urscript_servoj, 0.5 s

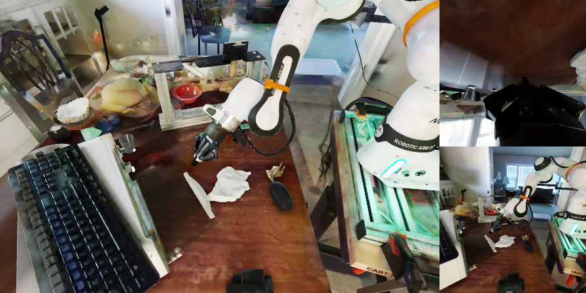R joints -50 69 38 -127 -38 199 -49, 572 96 30, 45 54 -71, -76 65 1, 0. Camera 335 553 610, 21 -68 -70, -95 -30 0
servoj([-0.8773, 1.2017, 0.6585, -2.2136, -0.6580, 3.4754, -0.8586])
rq_move(255)

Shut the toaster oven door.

servoj([-0.8492, 1.2515, 0.6503, -2.1862, -0.6523, 3.5232, -0.8817])
rq_move(254)
